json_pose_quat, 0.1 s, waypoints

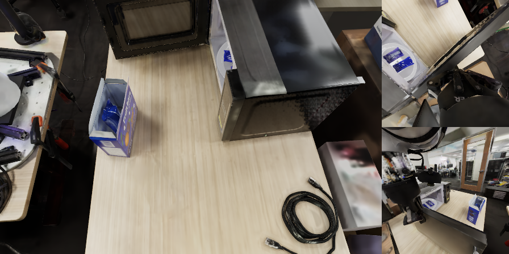R 509 285 230, -7 -12 -99, -83 55 -1, 0. Camera 555 -446 705, 3 45 -89, 100 -6 0
{"arm": {"position": [0.509, 0.285, 0.230], "rotation": [0.061, 0.471, -0.879, 0.036], "gripper": 0.000}}

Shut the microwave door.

{"arm": {"position": [0.503, 0.240, 0.229], "rotation": [0.048, 0.445, -0.894, 0.034]}}
